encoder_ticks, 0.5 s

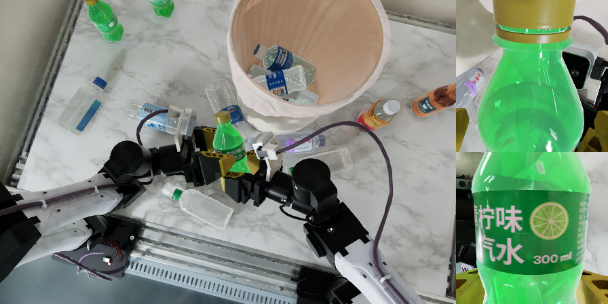R joints 44 76 36 13 -32 22, 211 16 157, 19 90 -39, 72 -40 -57, 57. L joints -33 83 16 71 33 -55, 241 30 186, 39 -92 5, -56 -19 81, 91. Camera 143 8 759, 16 4 -99, 24 -97 0
2548,2910,2453,2193,1682,2302,57,1676,2998,2227,2853,2422,1422,91

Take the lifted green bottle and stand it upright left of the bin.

2548,2910,2453,2194,1682,2302,49,1660,3032,2266,2853,2390,1425,76
